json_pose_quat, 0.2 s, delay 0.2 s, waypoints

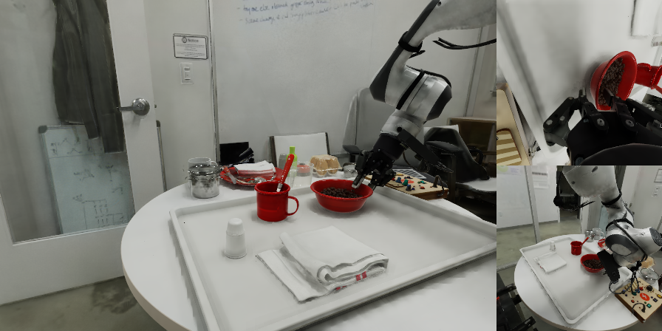R 617 -127 51, 11 55 -83, 18 81 56, 40. Camera 128 500 311, 85 -46 -25, -47 -88 -1
{"arm": {"position": [0.617, -0.127, 0.051], "rotation": [0.028, 0.104, 0.950, 0.293], "gripper": 0.040}}

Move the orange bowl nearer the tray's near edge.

{"arm": {"position": [0.614, -0.126, 0.050], "rotation": [0.031, 0.107, 0.952, 0.285], "gripper": 0.000}}
